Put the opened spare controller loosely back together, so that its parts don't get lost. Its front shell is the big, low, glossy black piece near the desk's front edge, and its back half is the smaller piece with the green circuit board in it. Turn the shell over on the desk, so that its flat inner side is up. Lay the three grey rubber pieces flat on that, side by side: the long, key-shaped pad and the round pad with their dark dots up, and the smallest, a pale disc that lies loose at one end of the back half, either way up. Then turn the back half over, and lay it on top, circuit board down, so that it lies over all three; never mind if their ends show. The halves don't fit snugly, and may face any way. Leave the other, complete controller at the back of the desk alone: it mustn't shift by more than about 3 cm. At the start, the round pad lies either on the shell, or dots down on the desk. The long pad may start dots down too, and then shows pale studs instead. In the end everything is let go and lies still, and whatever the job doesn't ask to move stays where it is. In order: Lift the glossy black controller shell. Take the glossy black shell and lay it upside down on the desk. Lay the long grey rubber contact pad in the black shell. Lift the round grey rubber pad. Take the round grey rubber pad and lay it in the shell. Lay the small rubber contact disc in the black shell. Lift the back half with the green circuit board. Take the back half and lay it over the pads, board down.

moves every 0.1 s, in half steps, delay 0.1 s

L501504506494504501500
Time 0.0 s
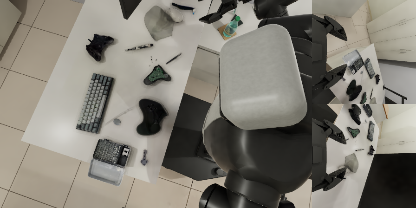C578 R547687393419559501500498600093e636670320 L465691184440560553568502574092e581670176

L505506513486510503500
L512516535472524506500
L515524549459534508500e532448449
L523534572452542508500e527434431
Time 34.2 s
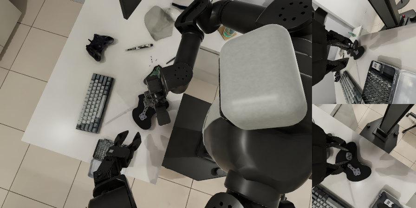C578 R505726296498600499404498472045e554654363 L482708260526570566404524512042e505626151

R533492580495530512500
R546500598494532510488
R548502599494530510488
R548504603492532511490
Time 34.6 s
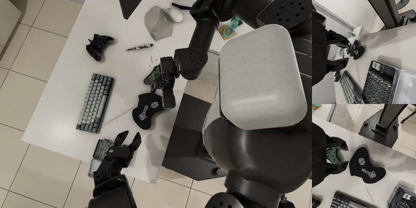C578 R511725315488599497401488493037e571651375 L482708260526570566404524512042e505626151

R548504599491532509500
R538510579492528506500
R527514558493524508500
R514514531496514505500
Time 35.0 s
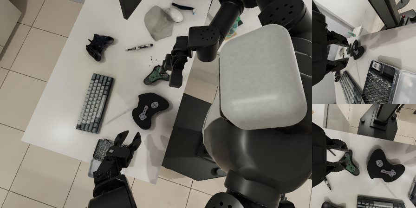C578 R518727332480598495403481515033e590646382 L482708260526570566404524512042e505626151

R508512511497506499500
R500506500
hold
hold
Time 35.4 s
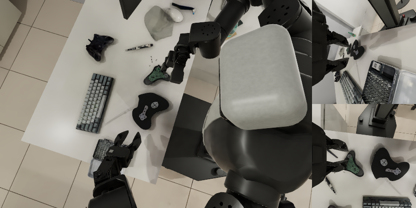C578 R519729333480598494403482517033e594645383 L482708260526570566404524512042e505626151

hold
R498504501
R497506499
R497508499503498501500
R496508497
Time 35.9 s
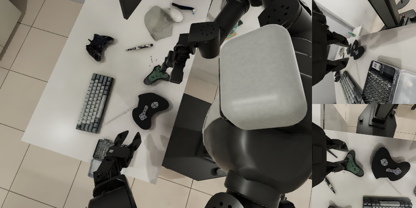C578 R519730333480598495403481517033e594645383 L482708260526570566404524512042e505626151

R498508496
R497504499
R498504501
R497506499
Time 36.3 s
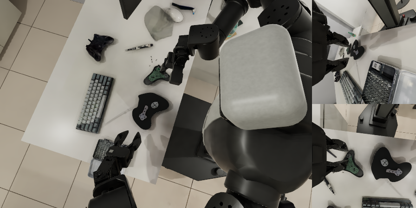C578 R518731333480598495403481516033e593646382 L482708260526570566404524512042e505626151

R497508499
R499508498
R502508499
R503508496
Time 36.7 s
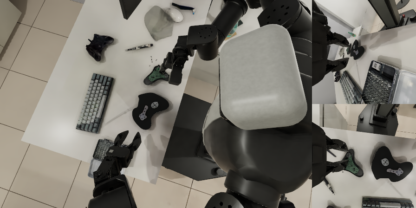C578 R518732333479598495403481517033e593647382 L482708260526570566404524512042e505626151

R501506497
R501506497
R502508499
R502508499
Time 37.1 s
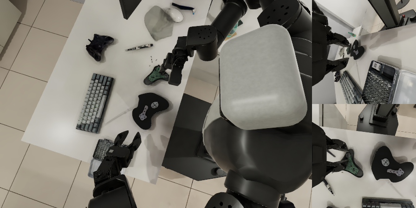C578 R517733333479598495403481516033e593647382 L482708260526570566404524512042e505626151

R502508499
R500500500
R500500500
hold
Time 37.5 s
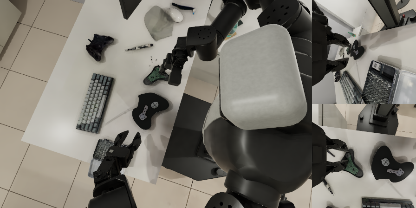C578 R517733333480598495403481516033e593647382 L482708260526570566404524512042e505626151

hold
hold
hold
R500502500501500502481
R500502500501500502481
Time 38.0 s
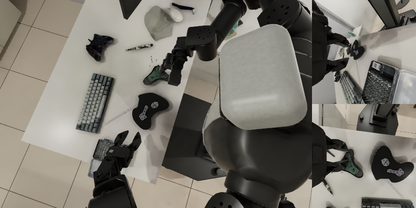C578 R516733333479598495403480516029e593647381 L482708260526570566404524512042e505626151

R504502500500500500486
R506504499499500498494
R506496499499500498495
R506490499499500498495
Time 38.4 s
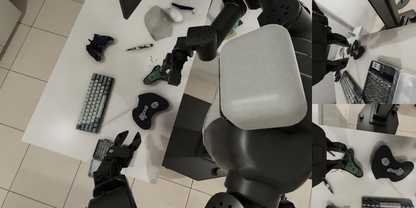C578 R517733333479598495403480516020e592647381 L482708260526570566404524512042e505626151

R499476489501498497505
R487462480503496496500
R459464445503492494500
R442474422504492491500
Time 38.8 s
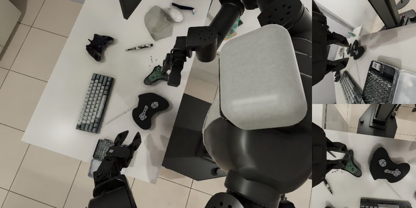C578 R516728328486599496402487514020e583649378 L482708260526570566404524512042e505626151

R427484401504490491500
R421494399506490490500
R427498410506490490500e380516419
R434502424506490490500e402506423
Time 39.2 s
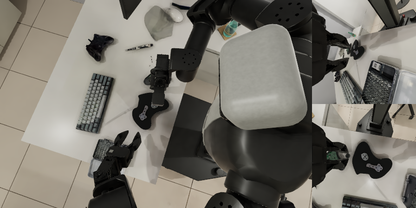C578 R503727308496600498400496507020e559655366 L482708260526570566404524512042e505626151

R456510451504494495500
R472512474502496499500
R488514495
R493508499
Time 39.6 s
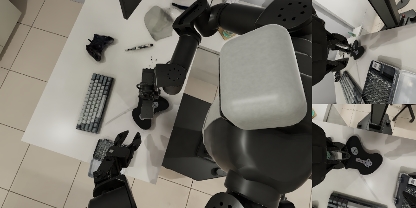C578 R498730301500600500400500504020e549656358 L482708260526570566404524512042e505626151

R496504500e493494499
R495500498e491492500
hold
hold
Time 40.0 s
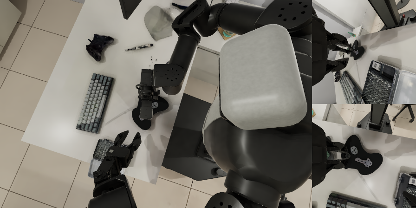C578 R498730301500600500400500504020e549656358 L482708260526570566404524512042e505626151

hold
R498500501501500502514
R498500501501500502511
R498490501501500502508
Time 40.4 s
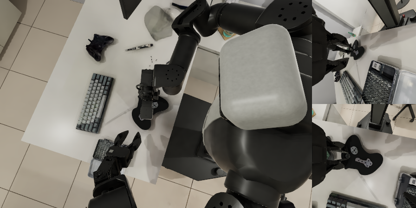C578 R498731301500600500400500504028e548655358 L482708260526570566404524512042e505626151

R497482499
R496476502500490500500
R498472505500478500500
R496478514500460500500e500458538
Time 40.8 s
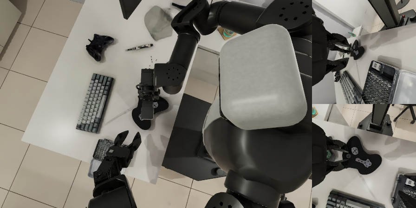C578 R498726301500600500400500496030e548652361 L482708260526570566404524512042e505626151

R495486516500444500500e505454547
R491490530501438502500
R494494531501436502500
R492496536501436502500
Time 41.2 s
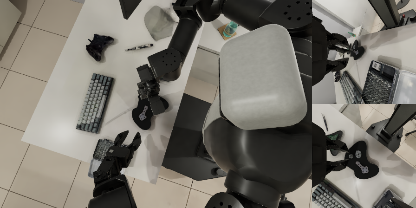C578 R498725304500600499413499452030e549644368 L482708260526570566404524512042e505626151

R491498539501436502500
R489498542503436501531
R489496542503436501531
R489496542501436502528
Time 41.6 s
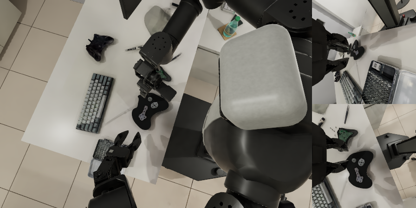C578 R497724310500600498448499415053e550636373 L482708260526570566404524512042e505626151

R488498545501436502513e490478503
R487498543504436503506e484484495
R487496534501436502500
R486494530501434502500
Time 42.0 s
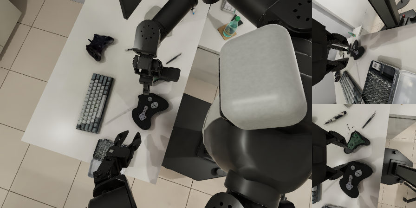C578 R496724318500600498495498400065e546631373 L482708260526570566404524512042e505626151

R487496534504436503500
R490496528503436501500
R490498524501436502500
R488502516499448503500e485504485
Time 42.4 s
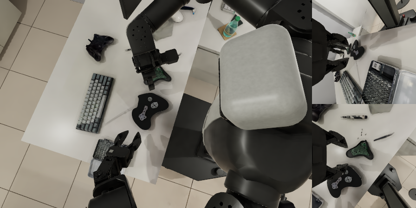C578 R495725325500600499544499410065e541627369 L482708260526570566404524512042e505626151

R492506506500460500500
R499512498500478500500
R499510494498492501500
R501508497e496484500
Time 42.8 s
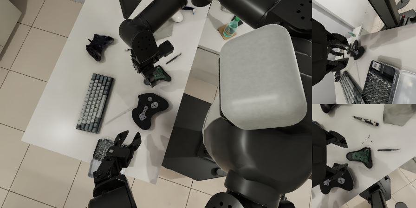C578 R494726326500600499559499420065e539627368 L482708260526570566404524512042e505626151

Re494482501
R499498507
hold
hold
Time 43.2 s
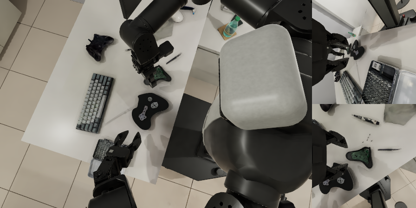C578 R494727325500600499559499420065e539626368 L482708260526570566404524512042e505626151

hold
R501508502
R504518503503502501500
R507532501
R509542500e497504495
R508532498e495496496
